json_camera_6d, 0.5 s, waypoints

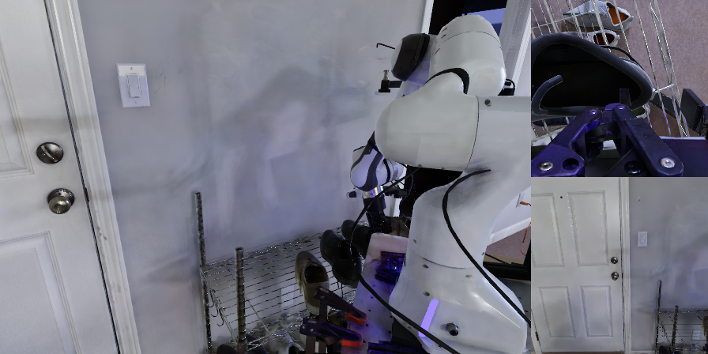R 429 227 1127, 25 96 13, 14 10 -99, 50. Camera 471, 0 -94 -34
{"arm": {"position": [0.429, 0.227, 1.127], "rotation": [0.960, -0.259, 0.109, 0.138, 0.096, -0.986], "gripper": 0.050}}

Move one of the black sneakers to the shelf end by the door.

{"arm": {"position": [0.442, 0.274, 1.134], "rotation": [0.954, -0.272, 0.125, 0.140, 0.034, -0.990], "gripper": 0.050}}
